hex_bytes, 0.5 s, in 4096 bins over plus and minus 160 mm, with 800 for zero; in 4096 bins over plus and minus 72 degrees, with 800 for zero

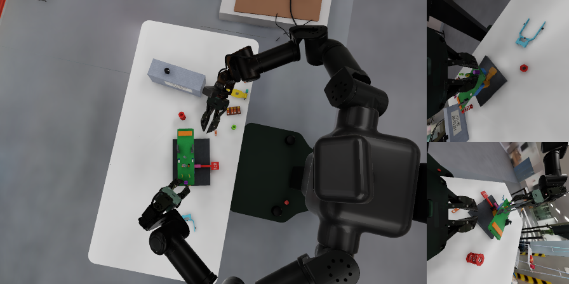R -23 1117 174, -37 48 -80, -79 30 54, 15. L -115 1075 -64, 34 87 35, -74 1 67, 21. Camera 1193, 1 99 11, 100 -1 0

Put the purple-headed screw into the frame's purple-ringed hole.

800800800800800800D6E7F27EA80370C7D667DC63
